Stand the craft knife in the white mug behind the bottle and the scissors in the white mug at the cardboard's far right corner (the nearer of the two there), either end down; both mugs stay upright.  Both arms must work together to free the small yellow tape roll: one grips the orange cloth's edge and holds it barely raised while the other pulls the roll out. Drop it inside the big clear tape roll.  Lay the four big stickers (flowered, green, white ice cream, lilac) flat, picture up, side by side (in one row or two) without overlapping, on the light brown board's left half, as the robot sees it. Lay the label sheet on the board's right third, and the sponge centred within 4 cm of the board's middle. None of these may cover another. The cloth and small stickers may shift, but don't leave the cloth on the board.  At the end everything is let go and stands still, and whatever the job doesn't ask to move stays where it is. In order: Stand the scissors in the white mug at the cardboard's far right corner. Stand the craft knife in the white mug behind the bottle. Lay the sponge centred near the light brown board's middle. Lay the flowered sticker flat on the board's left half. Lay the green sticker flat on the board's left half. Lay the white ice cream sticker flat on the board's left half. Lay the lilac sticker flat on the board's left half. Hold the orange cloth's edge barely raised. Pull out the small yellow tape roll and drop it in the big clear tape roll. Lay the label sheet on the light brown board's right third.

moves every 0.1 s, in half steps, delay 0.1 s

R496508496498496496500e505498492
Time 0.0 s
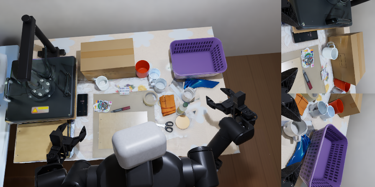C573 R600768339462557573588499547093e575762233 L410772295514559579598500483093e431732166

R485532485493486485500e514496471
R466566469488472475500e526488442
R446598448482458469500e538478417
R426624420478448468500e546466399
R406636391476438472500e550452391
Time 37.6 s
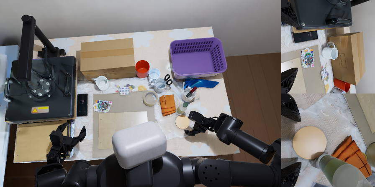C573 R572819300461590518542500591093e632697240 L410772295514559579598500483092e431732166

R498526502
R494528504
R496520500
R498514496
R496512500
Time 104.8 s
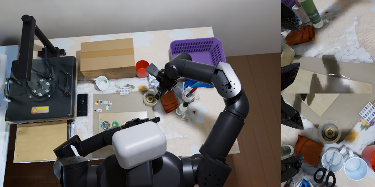C573 R532783338500600500571500571060e583670307 L516800305542584535412547493075e409755248

L502476498
hold
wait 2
L493506512502500504500e502500506
L472526548507502513500e503494518
L443548596512502525500e505488536
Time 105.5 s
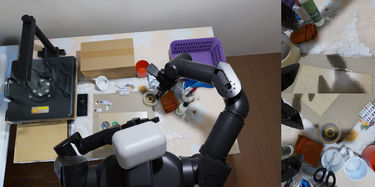C573 R532783338500600500571500571060e583670307 L514799307539584537410543497075e409753253

L409558640513500535500e508482553
L384556662513498539500e509476563
L365546667511496541500e507470565
L358532652505494538500e507466563
L370516627502494530500e508468557
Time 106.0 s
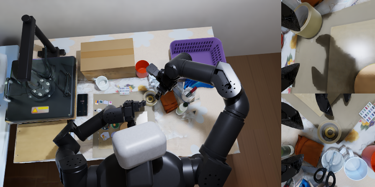C573 R532783338500600500571500571060e583670307 L482813345507589544400508500075e411748265

L395504596500494522500e505472542
L434500557499496514500e504482528
L474498524e503492512
L498498506
hold
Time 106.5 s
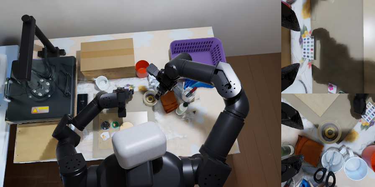C573 R532783338500600500571500571060e583670307 L470814355498590544400499498075e412744271

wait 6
L498528502
L496552502500502500500
L494550496
L498534494
L502522498
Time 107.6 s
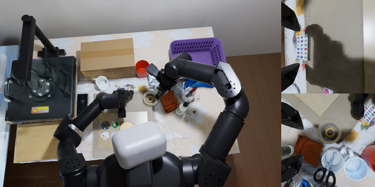C573 R532783338500600500571500571060e583670307 L470821356499590544400500498075e413745271

L502516496
L500512496
L500508496
L500506496
L500504496498500500479
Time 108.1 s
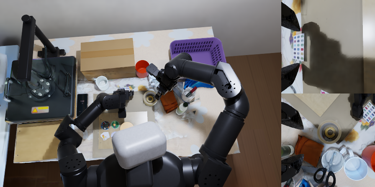C573 R532783338500600500571500571060e583670307 L470823356499590544400500498075e413745271

L500504498500500500479
L500502498500500500483
L502502498500500500492
L500502498500500500492
L500502498500500500492
L500496498
L500488498
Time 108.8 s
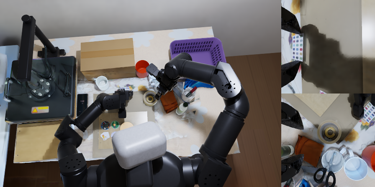C573 R532783338500600500571500571060e583670307 L471823356499590544400500498063e413745270

L503468490
L505450484
L505464492
L500486500
L494498502
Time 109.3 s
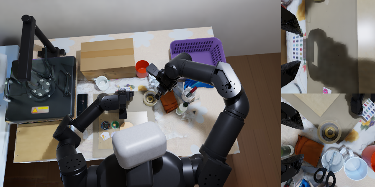C573 R532783338500600500571500571060e583670307 L472817353500590544400500499063e412745270

L496498502
L496498504
L496498504
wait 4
L505500492
L509500483
L523500464500504498490
L532502448
L537504439498504500490
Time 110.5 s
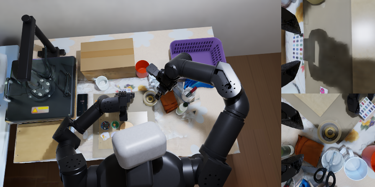C573 R532783338500600500571500571060e583670307 L474816348500590545400500499063e411747267

L541504435
L541502437500504498490
L543502435500506498490
L541504435498506500490
L539502437
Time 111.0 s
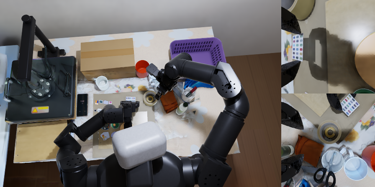C573 R532783338500600500571500571060e583670307 L482817333500590544400499502063e412751260

L543500437500504498490
L545502433500506496490
L543502433498506498490
L543502433
L543502437500504498490
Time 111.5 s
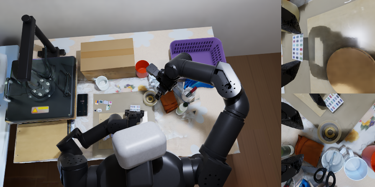C573 R532783338500600500571500571060e583670307 L491817319501590544400499505063e414755254

L543504437
L536514447498504498490
L531522456
L520522471
L516520479
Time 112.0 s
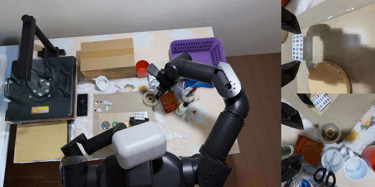C573 R532783338500600500571500571060e583670307 L497821308502590544400499507063e416758249

L511514489
L507510492
L506506496498500498514
L506502496500500498509
L506500496500500498507
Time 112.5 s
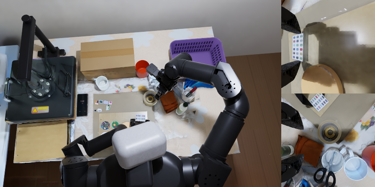C573 R532783338500600500571500571060e583670307 L498822307503590544400499507070e417758248

L506500494
L506500494
L504500496
hold
L502492500
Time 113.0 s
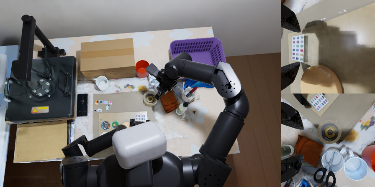C573 R532783338500600500571500571060e583670307 L498822307503590544400500507071e417758248

L502484500
L490468501500500502521
L480456503500500502521
L467426508502500500516
L460402505502500500507
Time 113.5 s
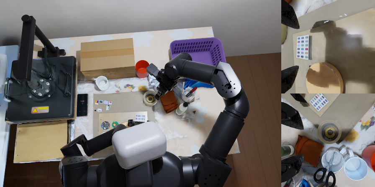C573 R532783338500600500571500571060e583670307 L495811305503591542400500508091e414757249

L473430510
L489474511
L494498506
L496498504
L496498504
L496498504
L496498504
hold
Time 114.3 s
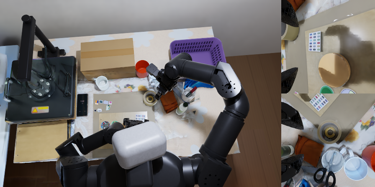C573 R532783338500600500571500571060e583670307 L492805306503590543400500507092e411755250

hold
hold
hold
hold
hold
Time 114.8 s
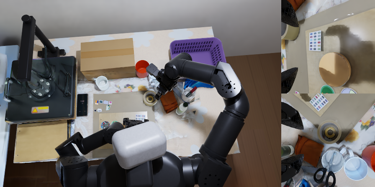C573 R532783338500600500571500571060e583670307 L492805306503590543400500507092e411755250

hold
hold
hold
hold
hold
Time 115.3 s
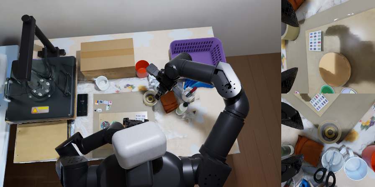C573 R532783338500600500571500571060e583670307 L492805306503590543400500507092e411755250

hold
hold
hold
hold
hold
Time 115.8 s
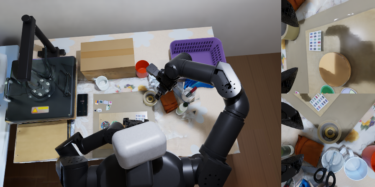C573 R532783338500600500571500571060e583670307 L492805306503590543400500507092e411755250

done
